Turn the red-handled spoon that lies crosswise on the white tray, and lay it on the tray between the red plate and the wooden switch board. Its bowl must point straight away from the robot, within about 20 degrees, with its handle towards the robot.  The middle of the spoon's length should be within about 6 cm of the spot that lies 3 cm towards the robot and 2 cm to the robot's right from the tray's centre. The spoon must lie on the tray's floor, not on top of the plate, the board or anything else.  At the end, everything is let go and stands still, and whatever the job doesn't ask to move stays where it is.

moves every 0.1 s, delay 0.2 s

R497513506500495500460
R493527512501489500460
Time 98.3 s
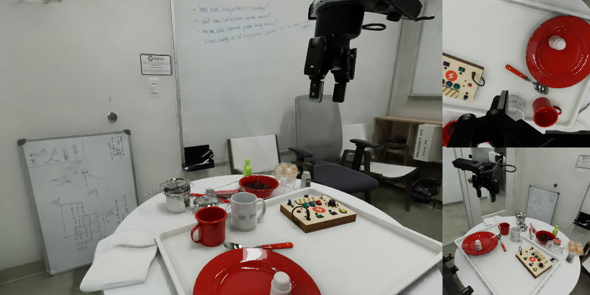C514 R550511365495600499424495435089e621397280

R492530514501488500460
R490538517501486500460
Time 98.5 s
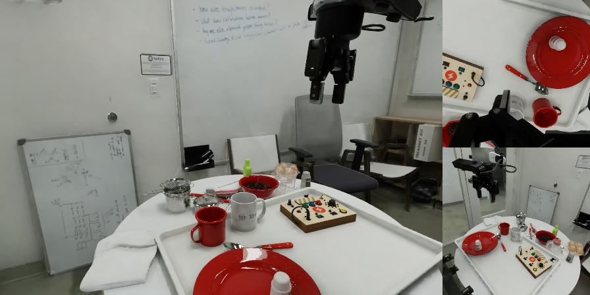C514 R550513365495600499426495433075e620397281

R489541520501484500470
R488541522501483500480
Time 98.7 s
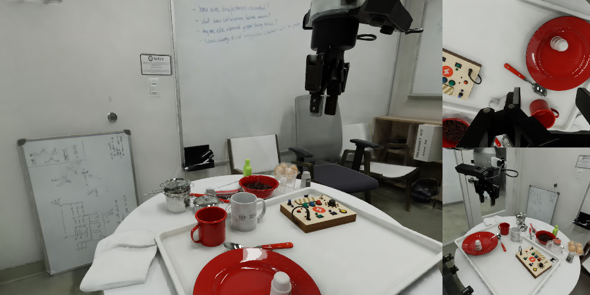C514 R549519367495600499430495429054e618397285

R487542524501482500491
R486543526502482500500
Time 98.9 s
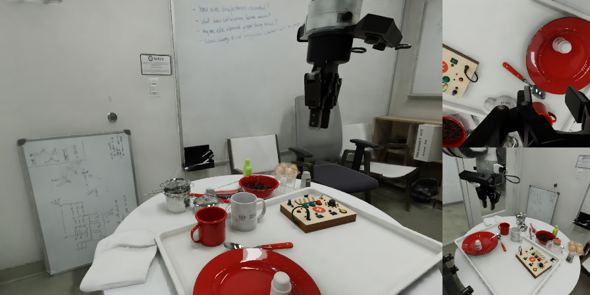C514 R548525368495600499436496423034e614398290

R486542526502482500500
R486544527502481500500
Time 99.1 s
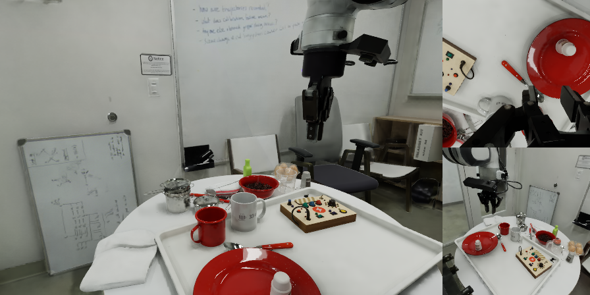C514 R546531371495600498443496418034e610399295

R486545527502481500500
R486544527502481500500
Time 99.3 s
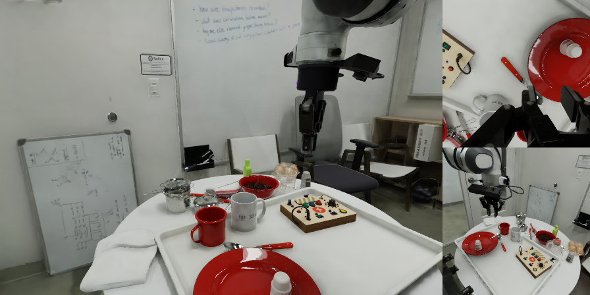C514 R545538373495600498450496414034e606401301

R487545527502481499500
R487546528502481500500
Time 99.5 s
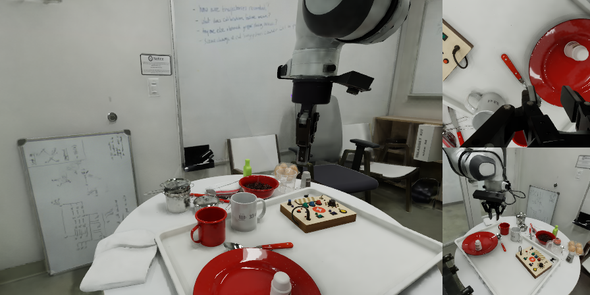C514 R543544375495600498458496409034e602403306

R488545528502482500500
R489547527502482500500
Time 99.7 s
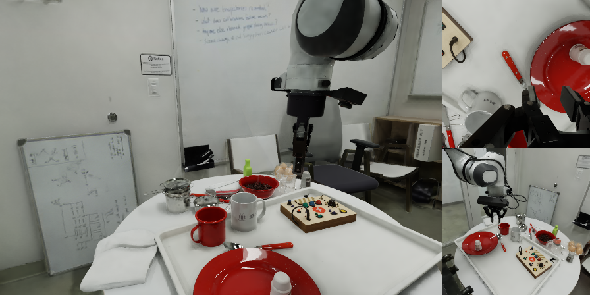C514 R542551377495600498466497406034e599407312

R489547527502481501500
R488547526502481501500
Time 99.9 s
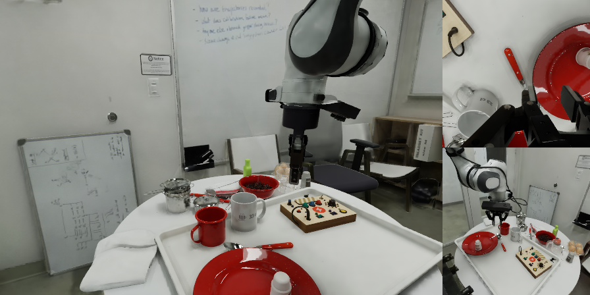C514 R541557380496600498474497403034e595410317

R488548524502482501500
R488547523502483501500
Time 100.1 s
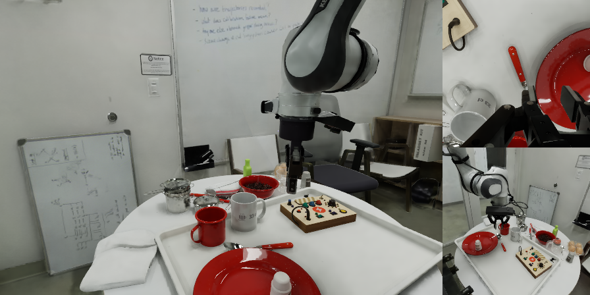C514 R540564382496600498483498402034e592415322

R488544520502484502500
R489535518501486502500
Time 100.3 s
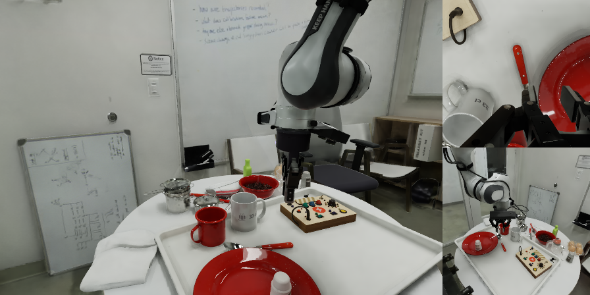C514 R539573384497600499493498400034e589420328

R491529516501489502500
R492523514501490502500
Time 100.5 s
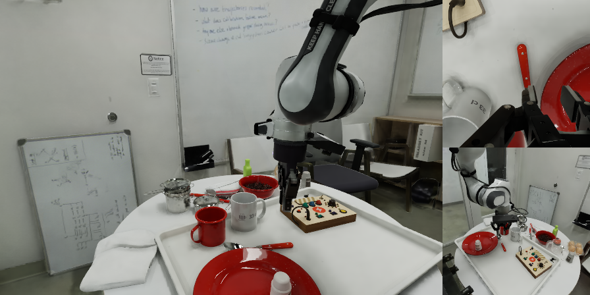C514 R538577385497600498498498400034e588424331

R493519513502492502500
R494516511502493502500
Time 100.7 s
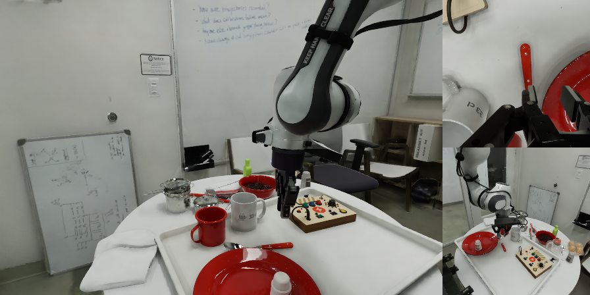C514 R538581386496600498502498400034e587427333

R495514510502494502500
R495512510501494502500
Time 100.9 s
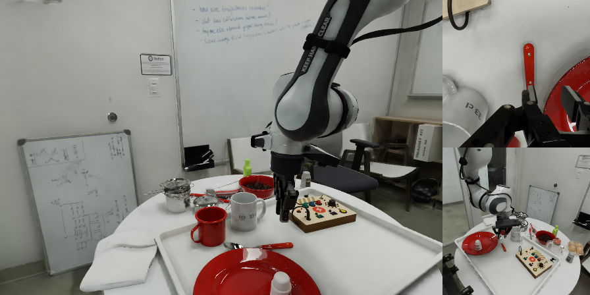C514 R537584387496600498505498400034e586429335

R495511510501494502500
R495510510501495502500
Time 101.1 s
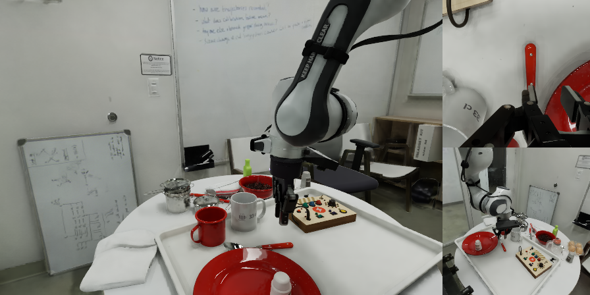C514 R537586387496600498508498400034e585431336

R496510509502495502500
R496507508502496502500
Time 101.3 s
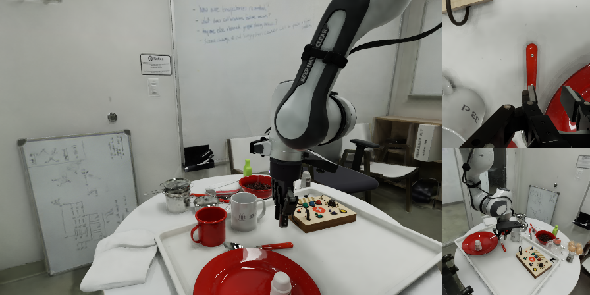C514 R537587387496600498509498400034e585432337

R496504508501497502500
R496502508
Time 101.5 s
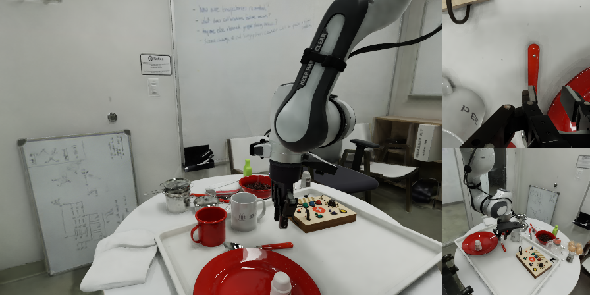C514 R537589387496600498510499401034e585433338

R496500508
R497500508
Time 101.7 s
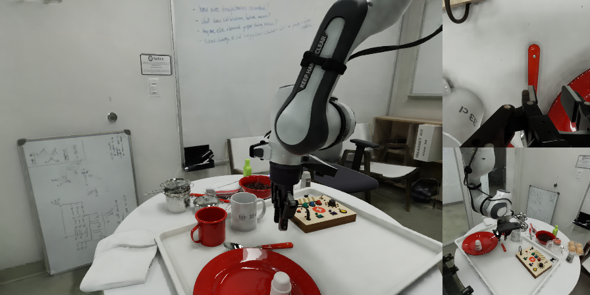C514 R537589387496600498510499401034e585433338

R497500507
R498500506
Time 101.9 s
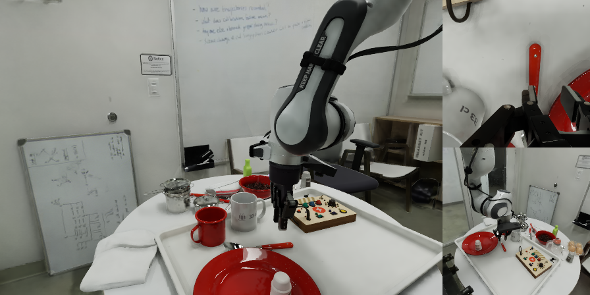C514 R536589388496600498511499401034e585433338

R499501504
R499501502
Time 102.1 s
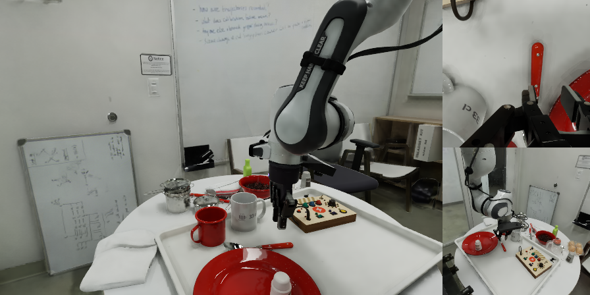C514 R536589389495600499512499401034e585433339

hold
hold
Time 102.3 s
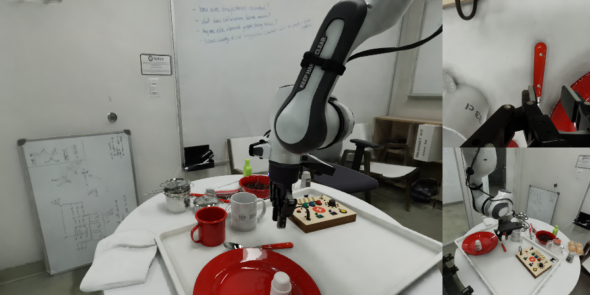C514 R536589389494600499512499401034e586434339

hold
hold
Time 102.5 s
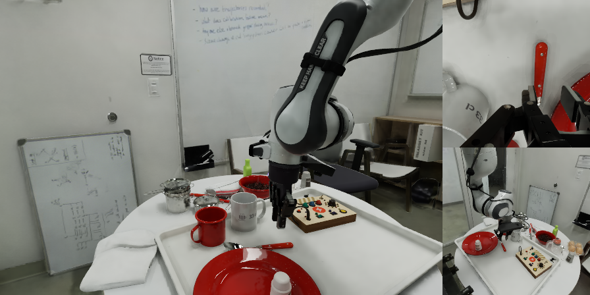C514 R536589389494600499512499401034e586434339

hold
hold
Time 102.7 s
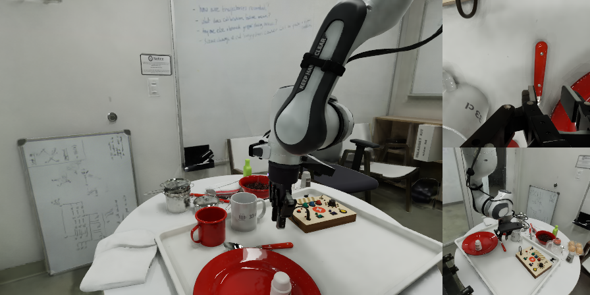C514 R536589389494600499512500401034e586434339

R500513499
R500523499
R500531499
R499533500
R499524502
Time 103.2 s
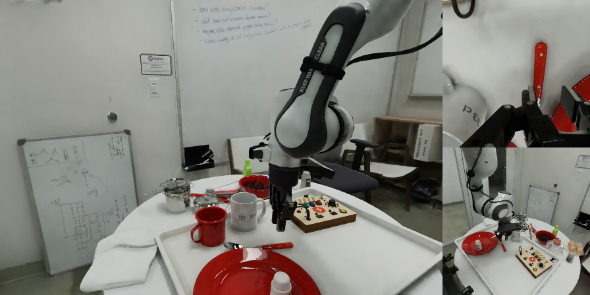C514 R536593389494600499512499401034e585437341

R499519504
R500515505
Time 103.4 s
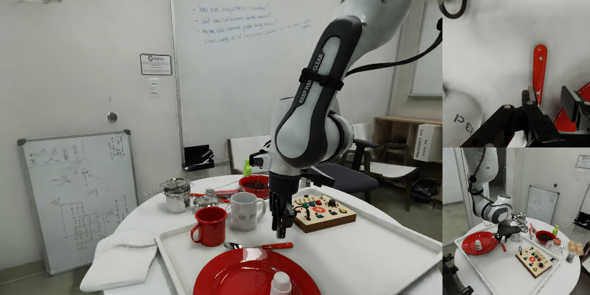C514 R536597388494600498512499401034e584440342

R500514504
R501513504
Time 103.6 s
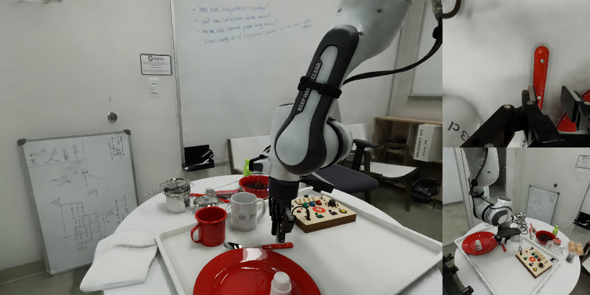C514 R535600388493600498512499401034e583442343

R501513503
R501512503
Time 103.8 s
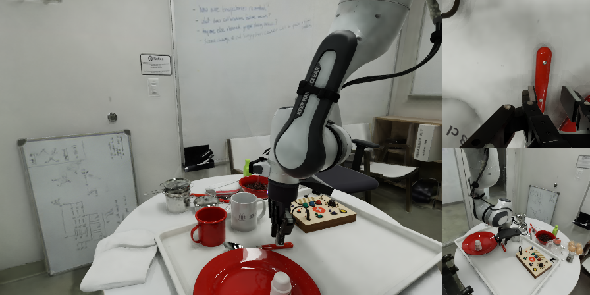C514 R535602388493600498512499401034e583444344

R501512503
R501511503
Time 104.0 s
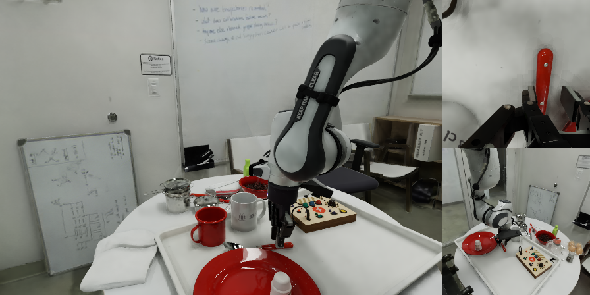C514 R535603388493600498512499401034e583445344

R501508503
R501505503
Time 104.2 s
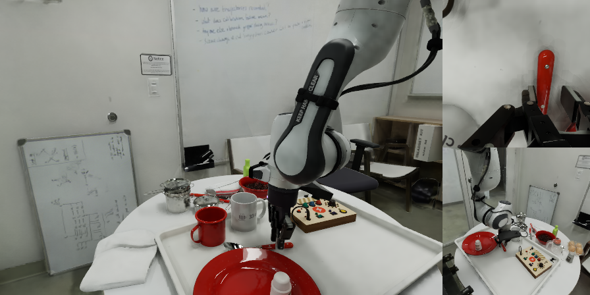C514 R535605388493600498512499401034e583446345

R501502503
R501501503
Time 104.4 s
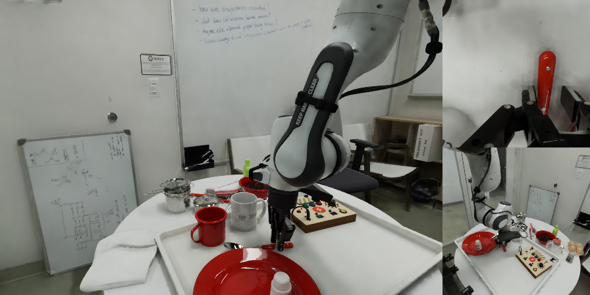C514 R535605388493600498512499401034e582447345

hold
hold
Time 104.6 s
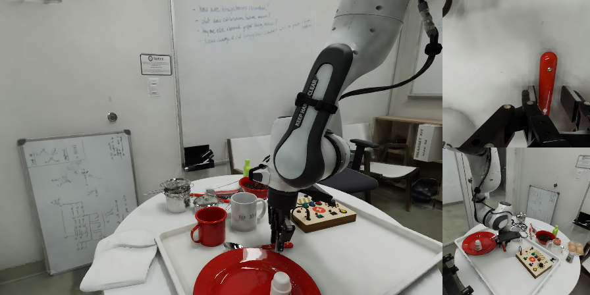C514 R535606389494600498512499401034e582447345

hold
hold
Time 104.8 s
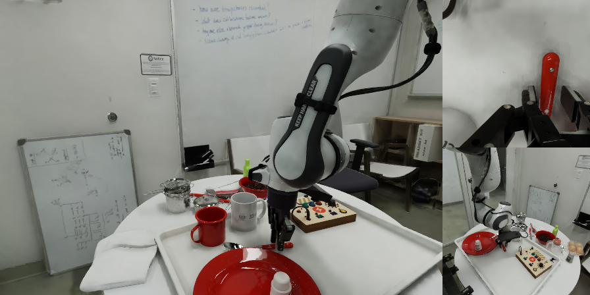C514 R535606389494600499513500401034e581447345

hold
hold
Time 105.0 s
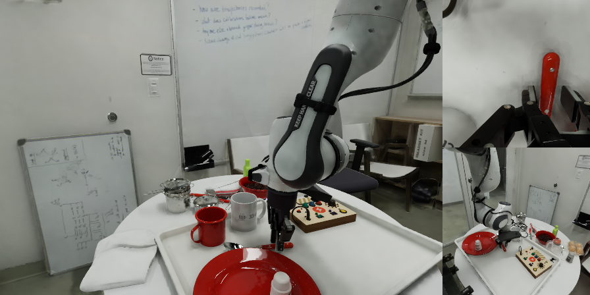C514 R535606389494600499513500401034e581447345

hold
hold
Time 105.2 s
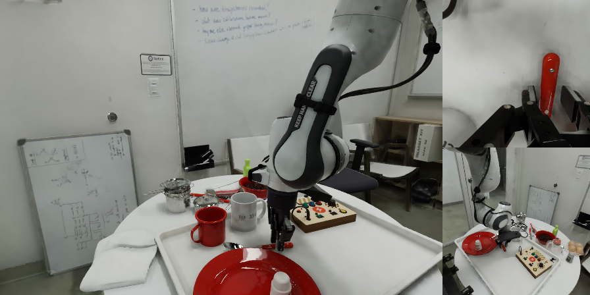C514 R536606389494600499513500401034e581447345

hold
R500500499500500500466
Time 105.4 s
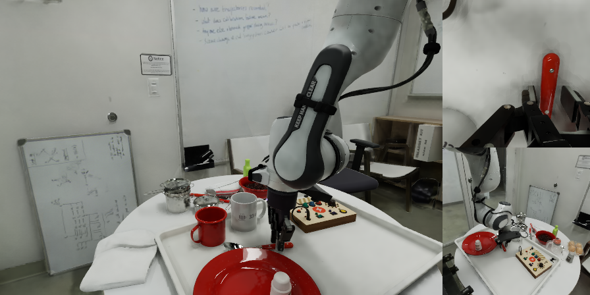C514 R536606389494600499512500401034e581447345

R500500499500500500466
R500500499500500500469
